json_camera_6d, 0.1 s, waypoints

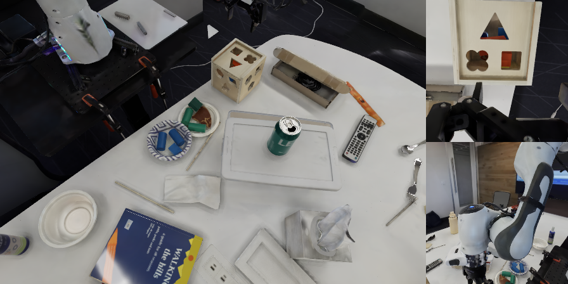R 90 -377 744, -2 44 90, -77 -58 27, 87. Camera 728, 1 -45 -89
{"arm": {"position": [0.090, -0.377, 0.744], "rotation": [-0.635, 0.687, -0.353, -0.772, -0.575, 0.270], "gripper": 0.087}}

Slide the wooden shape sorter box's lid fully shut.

{"arm": {"position": [0.088, -0.377, 0.739], "rotation": [-0.637, 0.685, -0.354, -0.771, -0.572, 0.279], "gripper": 0.087}}
